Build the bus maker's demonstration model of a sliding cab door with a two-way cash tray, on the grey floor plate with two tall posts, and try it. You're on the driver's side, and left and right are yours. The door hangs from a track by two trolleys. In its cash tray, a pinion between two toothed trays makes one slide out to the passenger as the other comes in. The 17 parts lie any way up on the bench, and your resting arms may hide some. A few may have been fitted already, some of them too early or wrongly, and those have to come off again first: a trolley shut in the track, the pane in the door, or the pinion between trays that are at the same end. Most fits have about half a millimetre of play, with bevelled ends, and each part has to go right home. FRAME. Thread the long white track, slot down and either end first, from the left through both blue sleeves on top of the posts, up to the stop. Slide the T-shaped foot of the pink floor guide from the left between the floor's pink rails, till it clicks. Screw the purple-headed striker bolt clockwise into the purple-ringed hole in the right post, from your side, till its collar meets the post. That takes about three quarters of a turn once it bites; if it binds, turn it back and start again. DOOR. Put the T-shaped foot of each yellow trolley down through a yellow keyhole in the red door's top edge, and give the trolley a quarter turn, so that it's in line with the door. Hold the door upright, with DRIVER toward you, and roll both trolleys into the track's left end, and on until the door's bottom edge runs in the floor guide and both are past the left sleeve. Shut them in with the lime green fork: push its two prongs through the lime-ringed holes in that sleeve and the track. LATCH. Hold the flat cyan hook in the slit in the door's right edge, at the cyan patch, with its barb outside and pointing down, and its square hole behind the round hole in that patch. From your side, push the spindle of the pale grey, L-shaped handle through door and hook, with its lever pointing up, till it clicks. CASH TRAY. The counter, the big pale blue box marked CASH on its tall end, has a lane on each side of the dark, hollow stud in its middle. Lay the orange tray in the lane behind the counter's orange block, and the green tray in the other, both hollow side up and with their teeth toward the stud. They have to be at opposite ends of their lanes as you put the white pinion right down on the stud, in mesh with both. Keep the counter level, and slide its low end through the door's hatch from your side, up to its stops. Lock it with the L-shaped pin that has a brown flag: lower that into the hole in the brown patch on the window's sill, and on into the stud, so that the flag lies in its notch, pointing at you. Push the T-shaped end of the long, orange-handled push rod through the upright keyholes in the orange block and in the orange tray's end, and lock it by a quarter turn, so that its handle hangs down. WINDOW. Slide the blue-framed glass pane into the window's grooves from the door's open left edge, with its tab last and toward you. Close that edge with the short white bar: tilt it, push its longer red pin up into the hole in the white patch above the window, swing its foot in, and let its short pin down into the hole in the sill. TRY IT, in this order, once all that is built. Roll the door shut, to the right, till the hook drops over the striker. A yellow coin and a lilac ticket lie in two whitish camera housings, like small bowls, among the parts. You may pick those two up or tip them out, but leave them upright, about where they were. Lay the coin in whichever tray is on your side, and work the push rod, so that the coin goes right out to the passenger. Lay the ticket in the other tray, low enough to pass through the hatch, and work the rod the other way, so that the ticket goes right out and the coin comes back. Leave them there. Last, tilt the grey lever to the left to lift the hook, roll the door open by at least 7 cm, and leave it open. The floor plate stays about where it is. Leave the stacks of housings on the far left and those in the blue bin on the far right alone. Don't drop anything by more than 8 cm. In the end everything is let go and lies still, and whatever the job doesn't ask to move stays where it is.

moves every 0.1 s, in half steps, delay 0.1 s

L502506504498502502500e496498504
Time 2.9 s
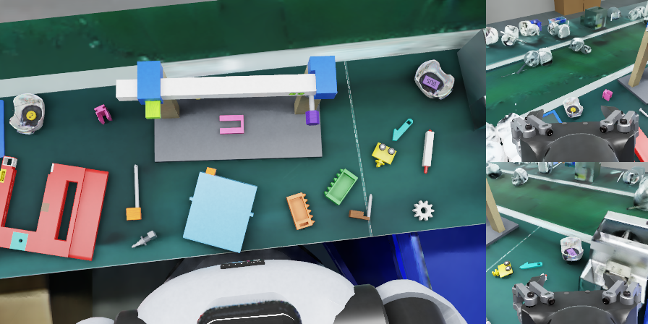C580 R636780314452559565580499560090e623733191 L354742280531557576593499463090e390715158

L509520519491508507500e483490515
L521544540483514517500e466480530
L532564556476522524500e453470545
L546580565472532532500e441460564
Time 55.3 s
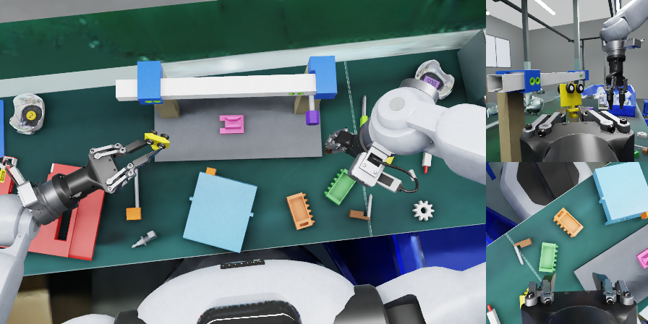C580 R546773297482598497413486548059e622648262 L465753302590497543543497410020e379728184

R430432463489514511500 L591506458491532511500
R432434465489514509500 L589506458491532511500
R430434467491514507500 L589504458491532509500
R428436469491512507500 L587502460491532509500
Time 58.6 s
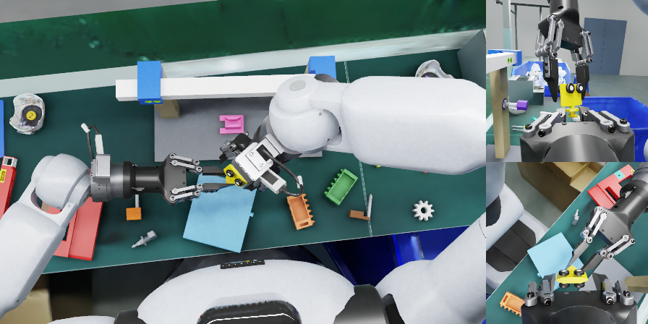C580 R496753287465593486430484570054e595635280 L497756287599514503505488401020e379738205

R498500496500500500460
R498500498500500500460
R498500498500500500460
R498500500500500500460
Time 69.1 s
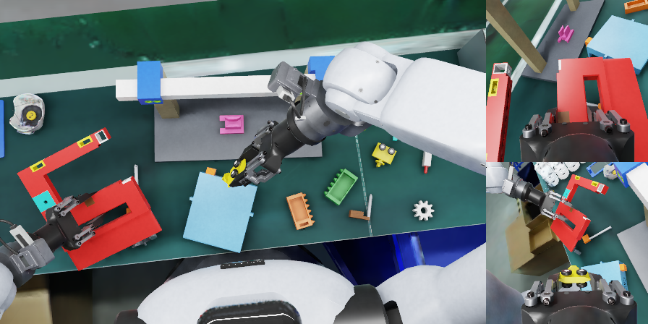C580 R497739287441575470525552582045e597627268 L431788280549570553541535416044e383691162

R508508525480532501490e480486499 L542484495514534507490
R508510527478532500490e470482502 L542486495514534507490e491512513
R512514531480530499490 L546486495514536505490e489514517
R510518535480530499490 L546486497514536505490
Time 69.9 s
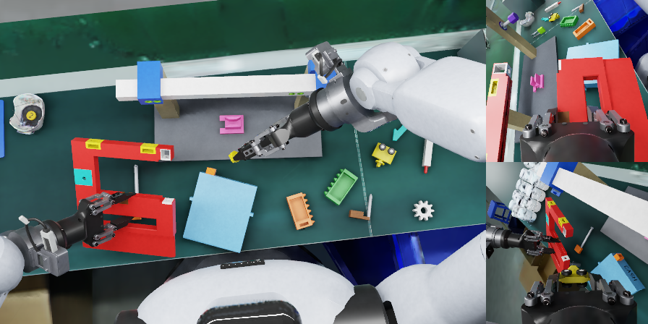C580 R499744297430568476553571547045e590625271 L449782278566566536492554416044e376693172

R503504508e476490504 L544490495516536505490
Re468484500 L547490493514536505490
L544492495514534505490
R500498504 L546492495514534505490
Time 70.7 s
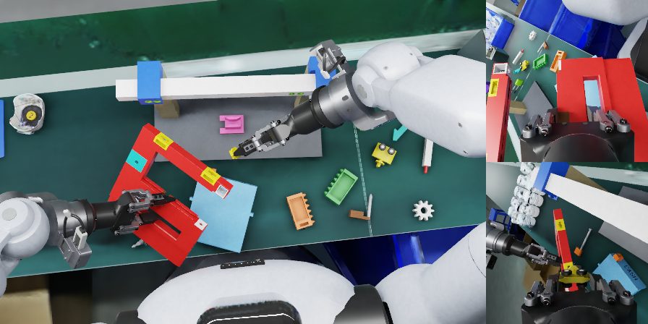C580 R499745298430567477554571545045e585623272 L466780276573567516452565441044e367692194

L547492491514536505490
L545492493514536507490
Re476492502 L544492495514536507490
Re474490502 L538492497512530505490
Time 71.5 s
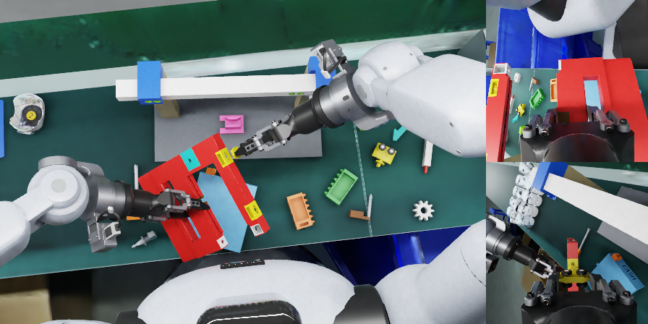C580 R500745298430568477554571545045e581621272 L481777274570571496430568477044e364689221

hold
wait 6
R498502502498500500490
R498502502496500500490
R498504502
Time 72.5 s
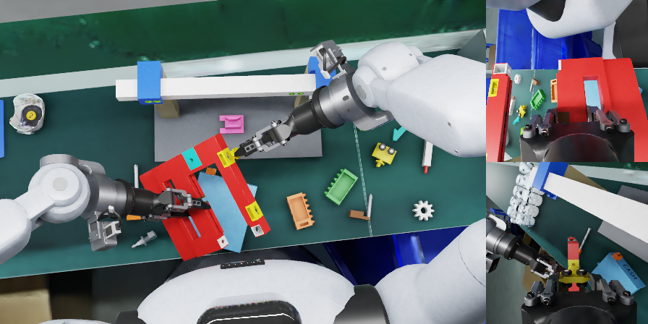C580 R500745298430567476554571545045e580621272 L481777274570571496430568477044e365689222

R496502502
R496502502
R496502502
R496504502
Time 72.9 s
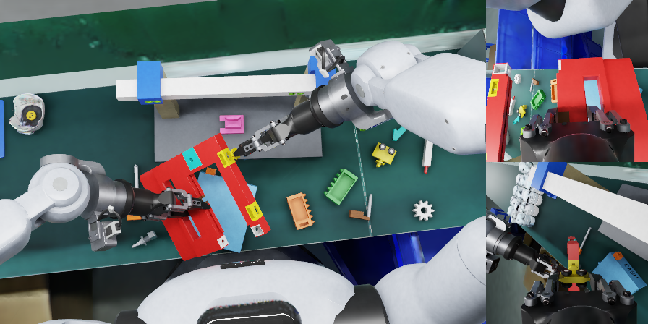C580 R499745298430567476554572544045e580621273 L481777274570571496430568477044e365689222

R496504502
R496504500
R496502500
hold
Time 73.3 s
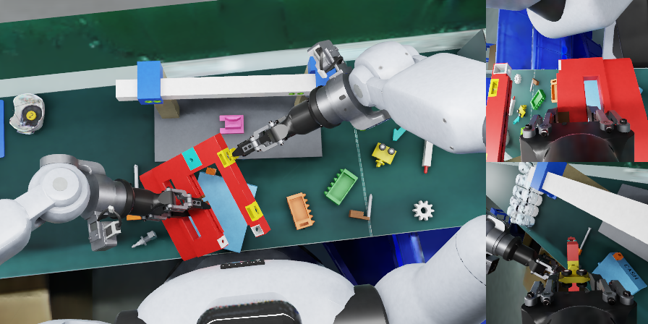C580 R499746298430567476554572544045e580621273 L481777274570571496430568477044e365689222

R498504498
R496504498
R496504498
R496504500
R496504500
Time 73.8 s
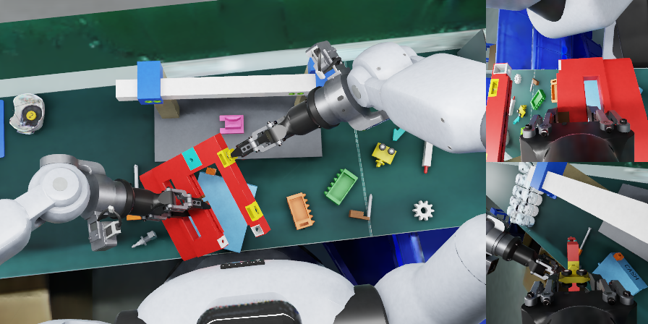C580 R498747298430567476554572544045e579622274 L481777274570571496430568477044e365689222

R496502498
R498502500
R498504498
R496504500
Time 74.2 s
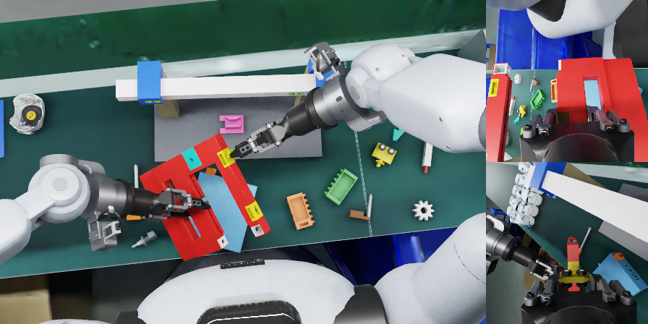C580 R497747298430567476554572544045e579622274 L481777274570571496430568477044e365689222

R496504498
R496502500
R496502500
R498504500
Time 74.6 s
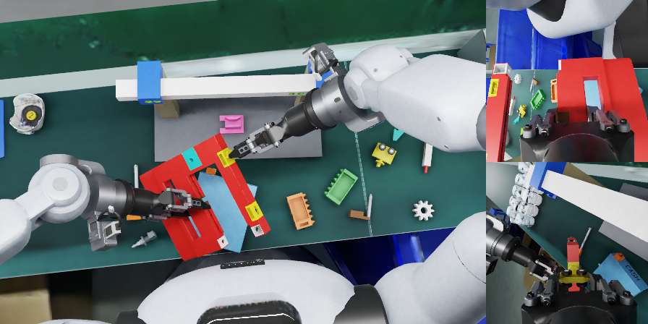C580 R497747297430567476554572544045e578622275 L481777274570571496430568477044e365689222

R498504500
R496504500
R496502498
R496502498e510506503
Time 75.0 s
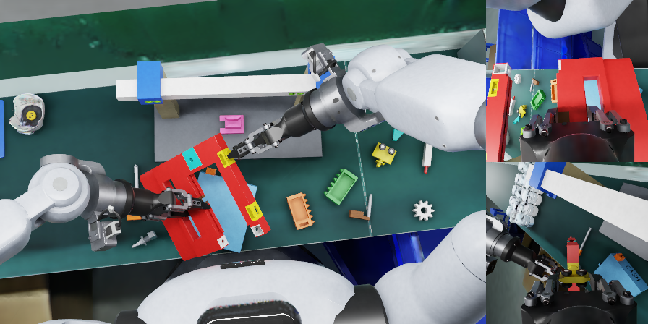C580 R496748297430567476554572544045e578622275 L481777274570571496430568477044e365689222

Re512506503
hold
hold
hold
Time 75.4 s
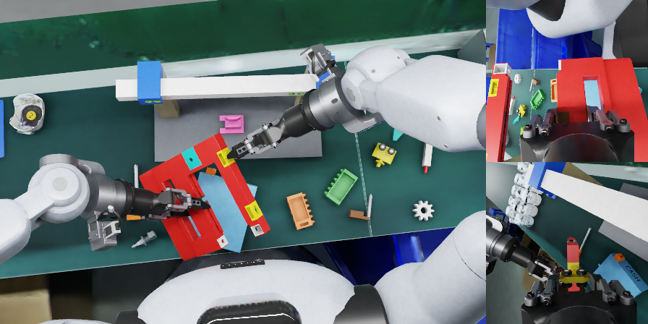C580 R496748297430568476554572544045e580623275 L481778274570571496430568477044e365689222

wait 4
R500500500502498502490
R500500500506494502490
R500500500510490505490
R500498500514486505490
R502498502518482505490
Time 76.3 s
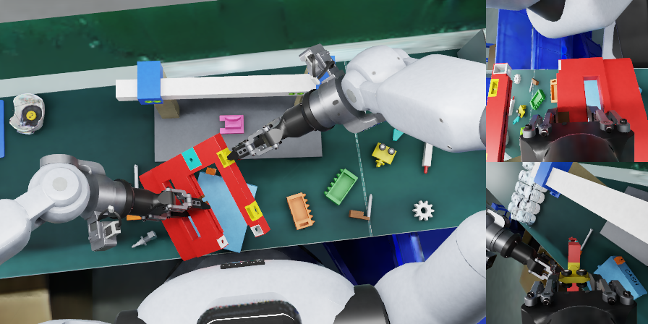C580 R496748297430567476549570552045e581624276 L481778274570571496430568477044e365689222

R502498502522480508490
R500498502524478508490
R500498502526478508490
R500498502525476510490
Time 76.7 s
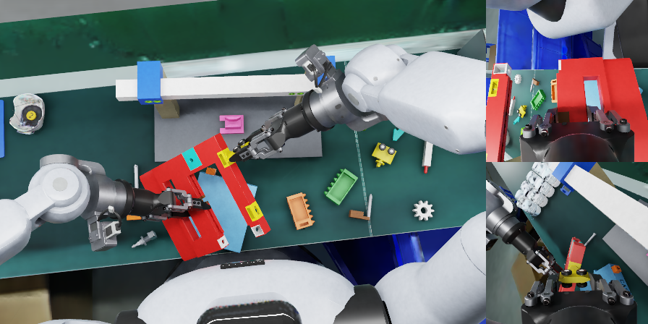C580 R496748297431568476536561570045e583624275 L481777274570571496430568477044e365689222

R502498502525476510490
R500498502526476508490
R498500502526476508490
R498500502525476510490e520510499
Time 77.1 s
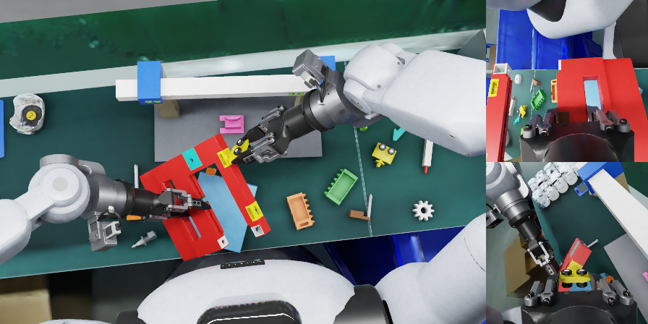C580 R496748297431568476518548586045e585625275 L481777274570571496430568477044e365689222

R500500502525476510490e522510500
R500498502525476510490
R500498502526478508490
R500498502526478508490
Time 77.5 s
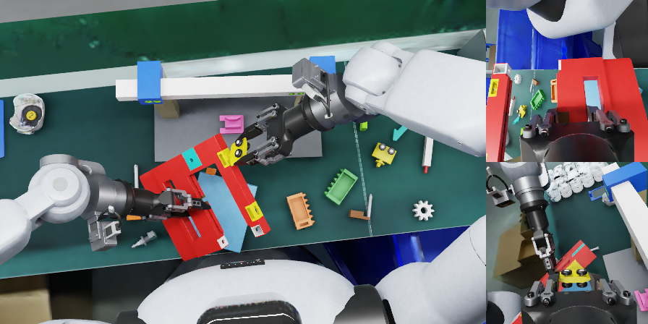C580 R496748297431568476499532595045e588626275 L481777274570571496430568477044e365689222

R500498502528476508490
R500498502525476510490
R498500502525476510490e514508501
R496502500526476508490
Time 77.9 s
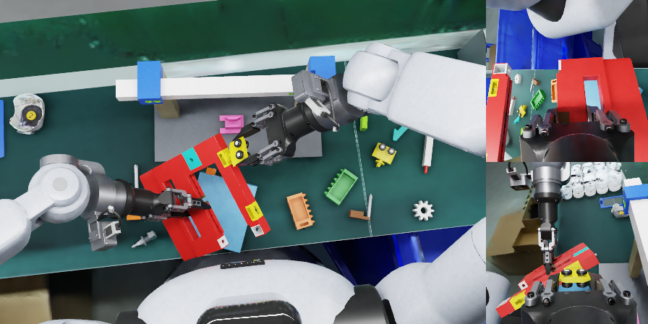C580 R496748297431568477480513597045e589627275 L481777274570571496430568477044e365689222

R496502500526476508490
R498500500525476510490
R500498500525476510490
R500498498522480508490
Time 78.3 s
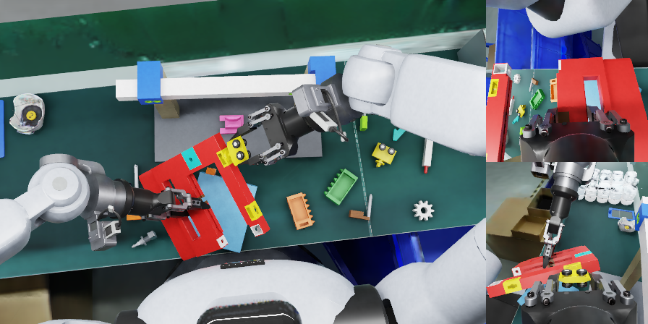C580 R496748297431568477463493593045e591628275 L481778274570571496430568477044e365689222

R502496500520482507490
R502496500516486505490e524512498
R502498500510490503490e526514498
R500498500506496502490
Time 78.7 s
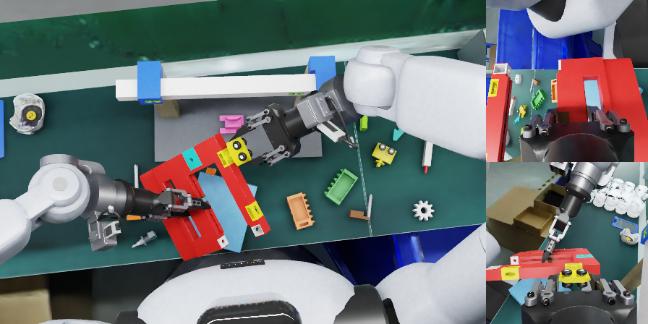C580 R497748297431569478454482587045e593629275 L481777274571571496430568477044e365689222

hold
hold
R500498502
R500500500
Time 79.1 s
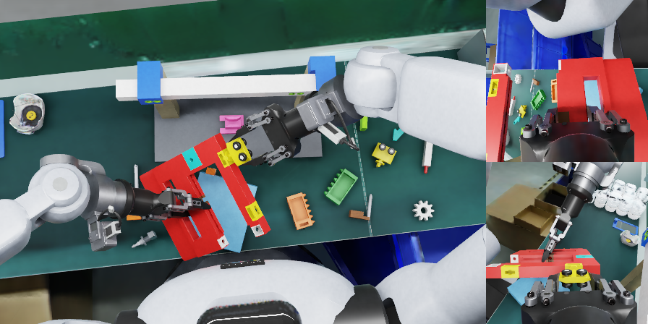C580 R496748297431568478454481587045e594629274 L481777274570571496430568477044e365689222

hold
hold
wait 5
R500500500500500500515
R500500500500500500515
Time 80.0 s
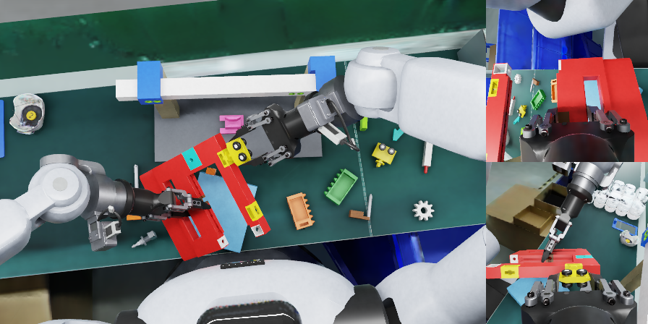C580 R496748297430568478454481587046e594629274 L481777274570571496430568477044e365689222

R500500500500500500513
hold
hold
hold
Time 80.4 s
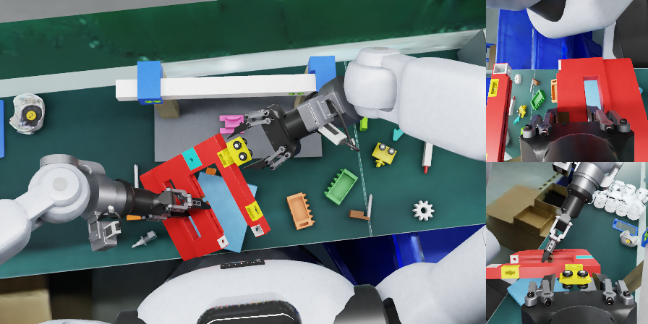C580 R496748297430568478454481587059e595629273 L481777274570571496430568477044e365688223

hold
R510490505 L504504502495494508490
R520482507 L510508505491490513490
R538476503 L518506505485488517490
R552474496 L519508509481484521490
R570486479e570516441 L521510511482484523490
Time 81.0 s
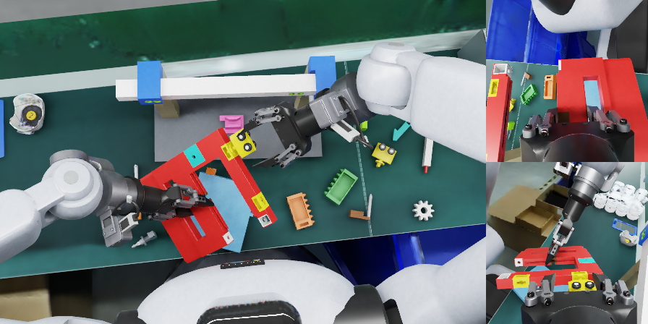C580 R504744297430568478454481586059e601629267 L483780276562579495426555462044e367686233

R578500467500498498500e581526435 L521510510482484523490
R583518462500496496500 L521510510480484525490
R586528468502496494500 L519510511480484525490
R588542478503494492500 L519510515482484523490
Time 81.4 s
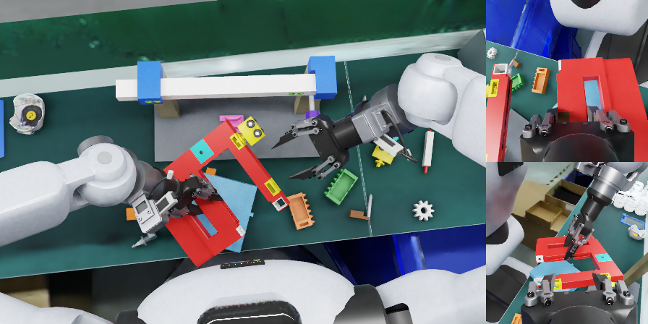C580 R521747290433571477451481585059e613634257 L487782277548587490424535445044e374682253

R587552488505490490500e550542475 L517510517482484523490
R586558502507490486500e549550485 L517512517482482525490
R581560512507490486500 L519512517482482525490
R581564514507488486500 L519512513483484521490
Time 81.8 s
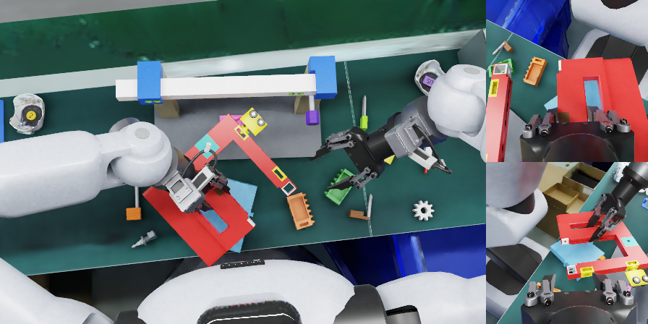C580 R538758289442578475442482579059e622641253 L491784280534592482428513432044e384679269

R583568514507488486500e530544508 L517510515485486519490
R579570518507488484500e532550508 L507508511491492511490e536490535
R577570521507486484500 L504502506e515490513
R574572529509484483500 L496502502
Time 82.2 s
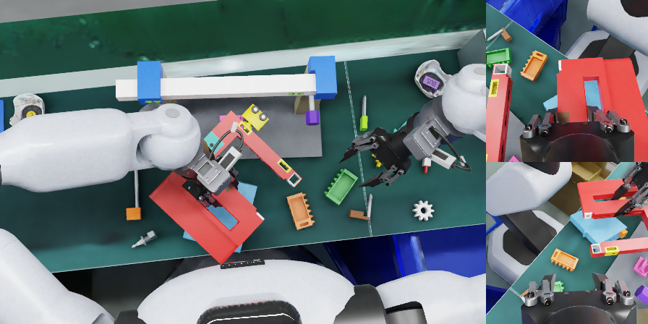C580 R555773292454585474431485571059e626649256 L493785282528593478432503427044e392678278

R574576533509484481500
R570580537511480479500e507546541
R565584543511478479500e503548546
R557586550511478479500
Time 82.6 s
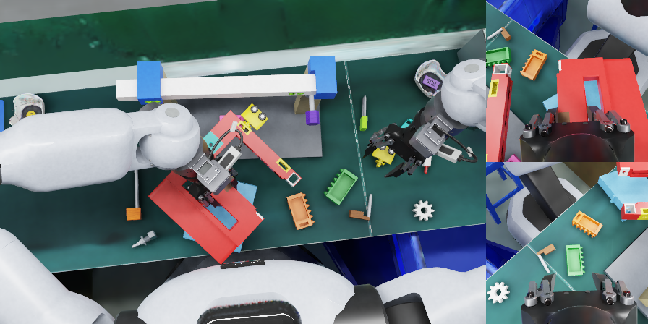C580 R568787298469592476421490561059e626655263 L493785281528593478432503427044e392677278

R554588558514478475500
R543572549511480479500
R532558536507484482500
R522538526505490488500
